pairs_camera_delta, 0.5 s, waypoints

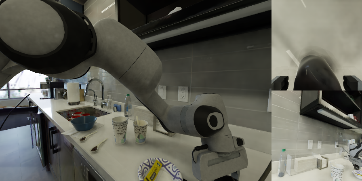R 279 296 345, 8 98 -16, 95 -3 30, 76. Camera 360, 0 -100 -9

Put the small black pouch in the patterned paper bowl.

position x=+0 y=-1 z=+2 rotation rx=+0.3 ry=-0.4 rz=+0.2 grip=+1
